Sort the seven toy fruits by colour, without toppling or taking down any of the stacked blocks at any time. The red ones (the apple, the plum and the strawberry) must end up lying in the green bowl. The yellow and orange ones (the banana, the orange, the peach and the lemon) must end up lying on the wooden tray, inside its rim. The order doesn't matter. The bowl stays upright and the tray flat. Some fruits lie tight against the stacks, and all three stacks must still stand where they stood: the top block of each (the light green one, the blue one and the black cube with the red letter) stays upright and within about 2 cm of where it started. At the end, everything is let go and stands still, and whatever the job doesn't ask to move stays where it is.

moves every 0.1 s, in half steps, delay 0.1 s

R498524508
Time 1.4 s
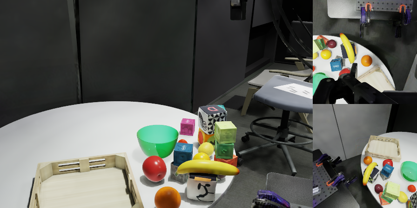C521 R545522414505599489468491406088e637464351

R496550516
R493576526502496501494
R493592530504494502494
R495594534504492502495
R497594535505490503500
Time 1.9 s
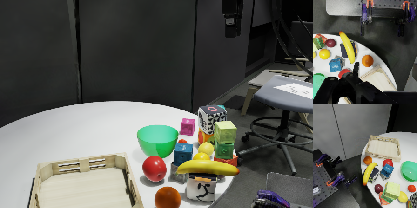C521 R543532417504599489468491406082e636463352

R499592536505488503500
R499590536506488501500
R499592536506488501491
R497594535508488502491
R497592535508488502493
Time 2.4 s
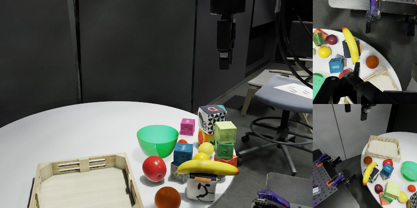C521 R542549422503600491473492404077e632462355

R497592535508486502500
R497592535505486503500
R497592535505486503500
R497592535506488501493
R494594536506488501493
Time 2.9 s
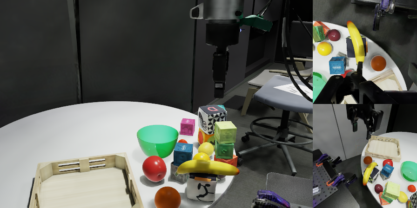C521 R541566427502600494479494402073e626460359

R493592533506486501494
R493594533506486501500
R494594536506486501500
R495594534506486501500
R493594533504488500500
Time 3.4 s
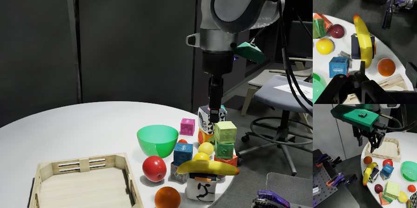C521 R539584432501600497485497401066e615458365

R493590530504488500500
R491582525504490502500
R491568520502492501500
R493556517
R495544513
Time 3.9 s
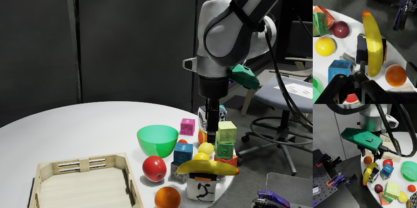C521 R539599436501600500490500400066e602458372

R493534512
R494528511
R494522511
R494520511501496503500
R494518511
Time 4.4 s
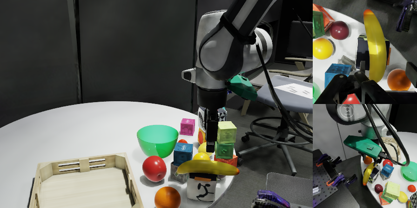C521 R539605437501600500491500400066e595459374

R494518511
R494514511
R495510509
R493504508
R493500508
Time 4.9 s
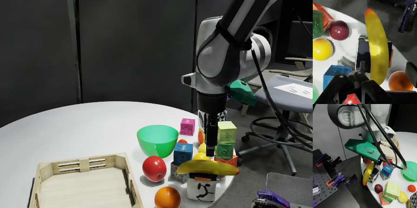C521 R539609437501600500492500400066e591460376

R493498508
R493496508
R493498508
R496498507
R498500504
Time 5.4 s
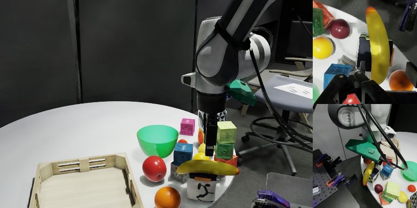C521 R538608438500600500492500400066e591460376

hold
hold
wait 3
R501522498
R501542498
R504544497
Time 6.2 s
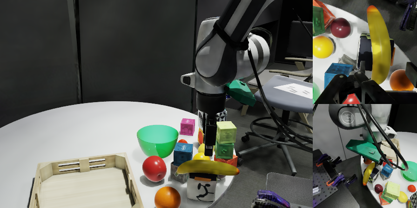C521 R538609438500600500492500400066e589460376

R505550496
R503546495
R498540495
R497534496
R498528499
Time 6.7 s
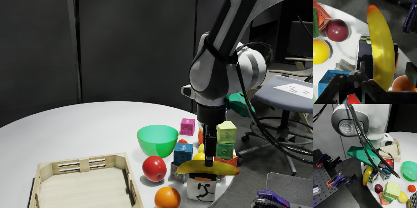C521 R538617438500600500492500400066e582463378

R499524502
R501520503
R501518503
R501518503
R499514502
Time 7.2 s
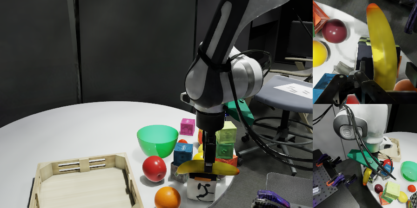C521 R538621438501600500492500400066e577465380

R499510502
R500506500
hold
hold
hold
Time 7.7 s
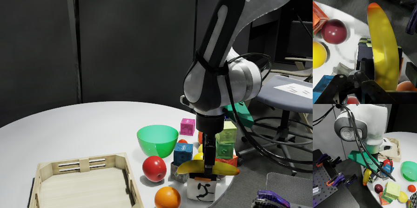C521 R538623438501600500492500400066e575466381

hold
hold
hold
R498500499502500501460
R498500499502500501460
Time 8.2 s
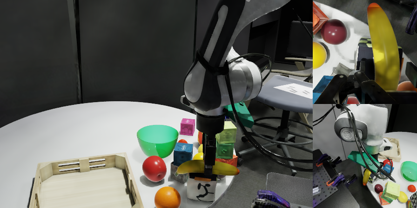C521 R538623438500600500492500400065e576466381

R499500497500500500460
R502500496500500500460
R502500496500500500460
R502500496500500500465
R502500496500500500467
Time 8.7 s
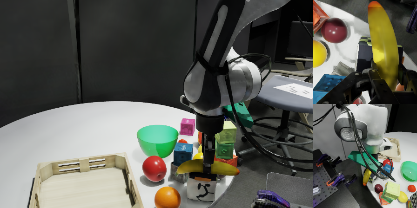C521 R538623438500600501493501400034e576466381

R502500496500500500467
R502500496500500500467
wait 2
R501476498
R501454498
R492432498
R481418494
R453430490501498503490
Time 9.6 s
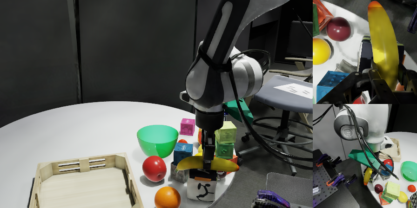C521 R537619439500600502494502400034e578465380

R430448491502494501490
R427468492503494499490
R419482499504494497490
R410490506505492496490
R405496512507492495490
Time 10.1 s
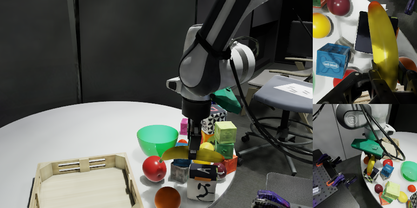C521 R525612437496600504499504400034e581463377

R424502513506494494490
R422506514507494492490
R418506517507494492490
R405504519507494492490
R422504517507496492490
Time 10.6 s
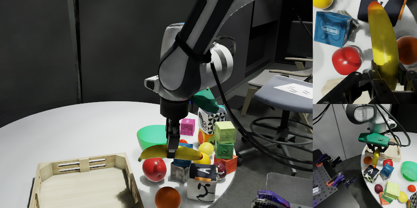C521 R510611437494600508505508400034e574465376

R419508519507494492490
R416512520507494492490
R406514522508492493490
R423512520507494492490
R421516520507494492490
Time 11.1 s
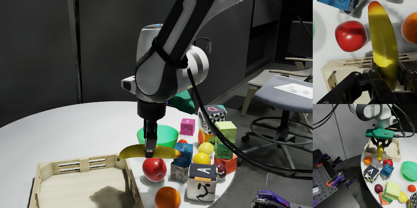C521 R495612439493599511511512401034e566470377

R415520522508494493490
R405520523508494493490
R422520521508496493490
R420524522509494491490
R416528525509494491490
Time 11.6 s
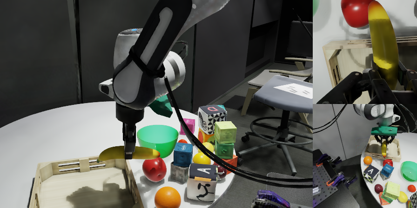C521 R481614441492599515516516403034e557476377

R406530526509492491490
R421526523508496493490
R419528524508496493490
R415530526509494491490
R405532528511492492490
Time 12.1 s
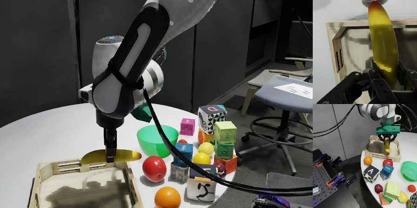C521 R467618443491598518521519404034e549484378

R425526525508496493490
R428538524508496493490
R435542524508496493490
R440542522508498493490
R454548518507500492490
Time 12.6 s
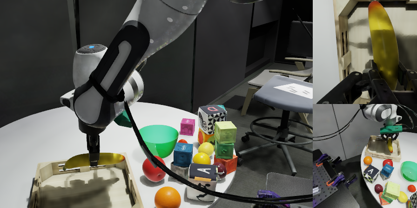C521 R455623446490597521526523406033e541493380

R469548515507500492490
R479546514504502493490
R484538512504502493490
R487532511503502495490
R488526509
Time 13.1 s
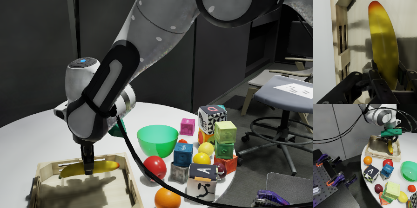C521 R451631447492597522528524407033e537500381

R488522509
R488522509
R488522509
R490518510
R490514510
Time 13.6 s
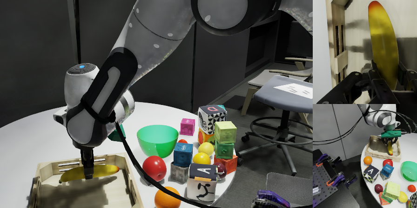C521 R451635447492597522528523407034e536503381

R488510509503502499540
R488506509503502499540
R489506508503502499540
R492506507503502499532
R495506504503502499523
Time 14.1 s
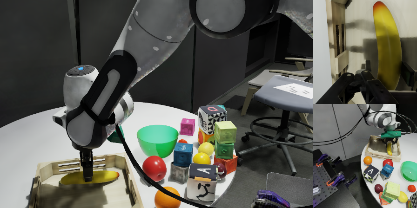C521 R450635447492597523528524407055e535504382

R499504502501502498513
hold
hold
hold
R504498497
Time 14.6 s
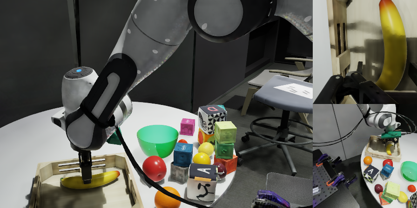C521 R449636448492597524527525407073e535506382

R504498497
hold
hold
hold
R504472493
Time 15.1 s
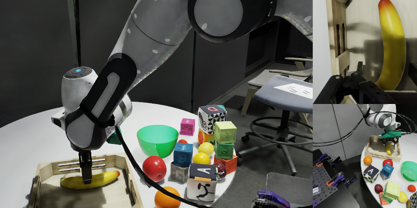C521 R450636448493597523527524407073e535505382

R505448487
R516420484501498498500
R527402480499496497500
R559408489496492495506
R586422497493488492506
R591444500491486491505
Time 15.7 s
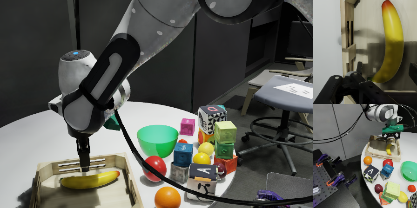C521 R450624448493597523528524407077e539498382

R602458505489482492500
R606466506489480492500
R607470504486478492500
R610472503486476492508
R611476501484474491508
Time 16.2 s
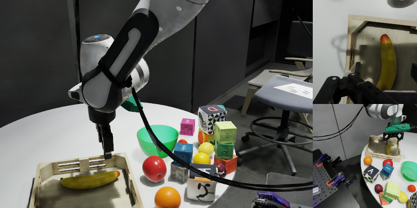C521 R465618453498598518537518409080e547488385

R610478499485474494507
R610486499485474494500
R610492499484476496500
R602494496484476496500
R592498493486478497500
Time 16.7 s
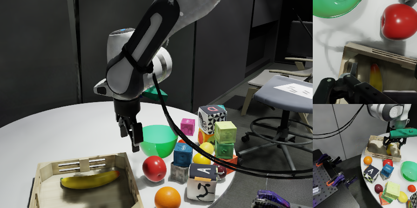C521 R484617458502599511549508413088e555482389

R578500490487482500500
R567500486487484500500
R550498484488486500500
R536504481490490501500
R524508481493492505500
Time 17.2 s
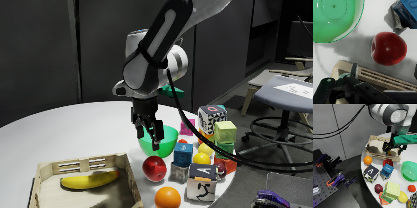C521 R496618460505600506557502418088e560480393

R519512478493494505500
R515514481494494506500
R513516484494496506500
R511518488496496507500
R508520490496496507500
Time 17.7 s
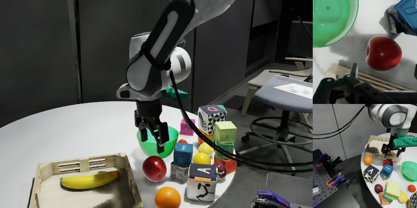C521 R499620459506600503558499419088e560480394

R504518493496496507500
R501516494498496508500
R498512495498498508500
R497510494498498508500
R497508494498498508500
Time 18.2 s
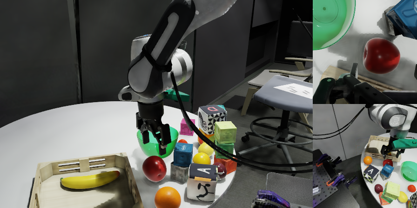C521 R501622459507600502559498419088e560480394

R497508494500498509500
R500508496499498506500
R502506496
hold
hold
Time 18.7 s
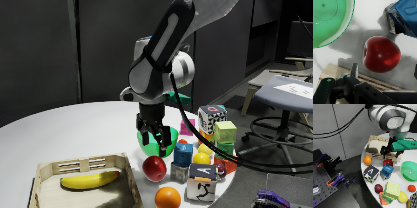C521 R500623458504600502559499420088e560480394

hold
hold
R500516500
R502536501
R504558502
R503570504
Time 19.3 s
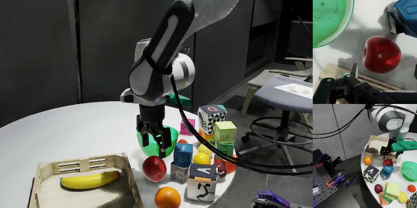C521 R500625458503600502560500420088e560481395

R502570505
R499550506
R493540508
R490532510
R489528512
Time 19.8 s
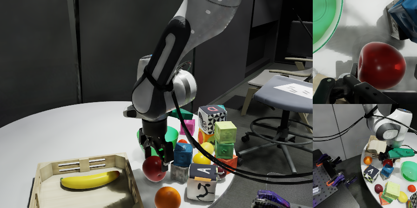C521 R502635457503600502559499420088e556486398

R489528512
R490526510
R490524510
R490524510
R490524510
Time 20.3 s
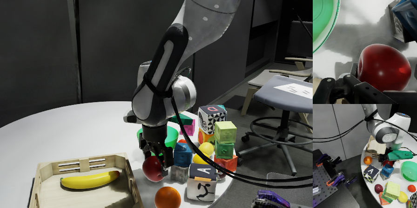C521 R502640457503600502559499420088e555489399

R490518510
R490512510
R490508510
R490506510
R491506509
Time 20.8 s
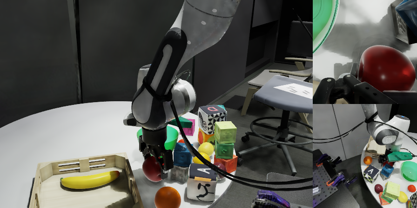C521 R502642458503600502559500420088e554491400

R495504504
R499504502
R501502498500500500460
R501500498500500500460
R501498498500500500460
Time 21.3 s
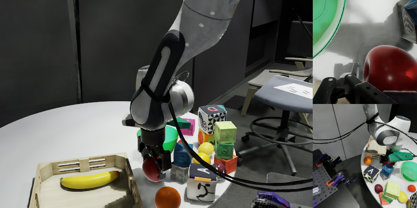C521 R501643459503600502559500420080e553492401

R501498498500500500460
R503498499500500500460
R503498499500500500460
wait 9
R501478498
R500458496
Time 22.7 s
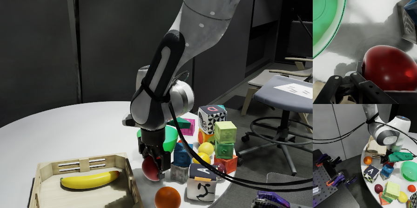C521 R501643459503600502559500420075e553491401

R495424502500498500490
R494396506498496499490
R493378530499490497490
R494374556499484497490
R506384585499478497490
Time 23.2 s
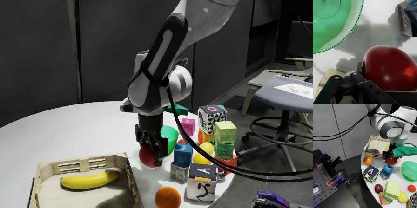C521 R498630462501600502561501421075e557486399

R517398607499472497490
R522426610499472497490
R522450606499474497490
R515466594500476496490
R509480592500474496490
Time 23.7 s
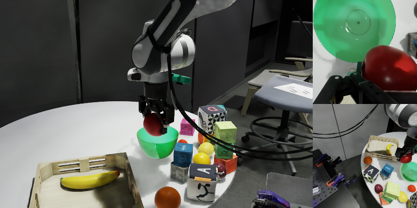C521 R502613480499600501572501431075e564482402

R505492591500474496490
R502502583500478496490
R502510576500482496490
R500514566500484496490
R498514558500486496490
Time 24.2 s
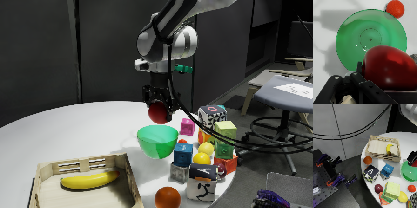C521 R505610493498600500581502441075e566486408

R495512543501488494490
R494516531501492494490
R493522521501494494490
R493526517501496494490
R496528516501496494490
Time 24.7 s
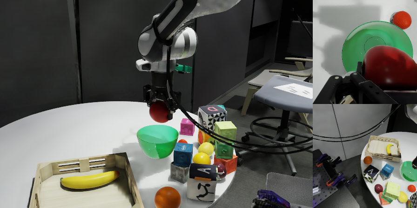C521 R505611499497600499583502445075e566490412

R497526519501496494490
R497526519503496495490
R497522519503496495490
R495518518503496495490
R493512517
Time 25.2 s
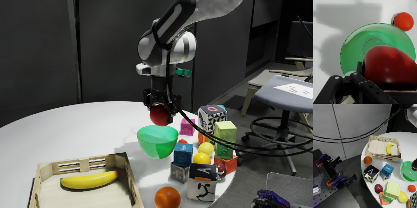C521 R505615499498600499584501446075e565492413

R492510514
R493508512
R495506513
R496506511
R496506507
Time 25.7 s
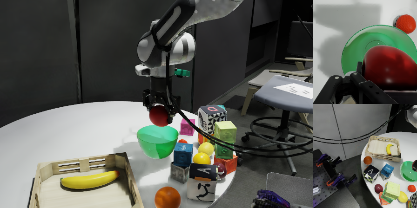C521 R505616501499600500585501448075e565493414

R498504504
hold
hold
R502496496
R502496496
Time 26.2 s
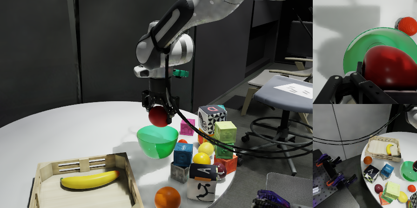C521 R504617502500600500585500447075e564495415

R502498496
R502498496
R502498496
R502498496
R502498496
R502518496
R502538496
R502564496
R501578498
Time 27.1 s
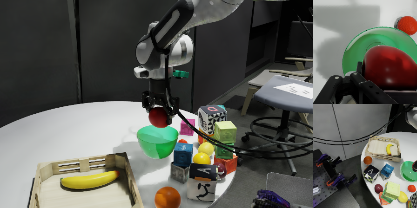C521 R505618501501600499585499447075e564496415

R496580503
R493560508
R492550511504502505490
R491540516504502505490
R490536518504502505490
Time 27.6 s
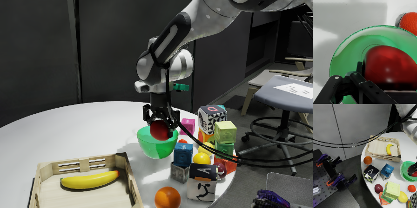C521 R506629499502600498585497447075e562501417

R490534518504500505490
R489532517504500505490
R490530515504500505490
R490524515504500505490
R490524515504500505490
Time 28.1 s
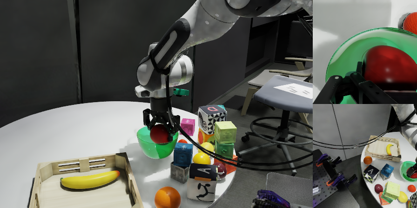C521 R506634499502600498585497447075e562503419

R490524515504500505490
R490520515504500505490
R490518515504500505490
R490514515504500505490
R491512516505500503490
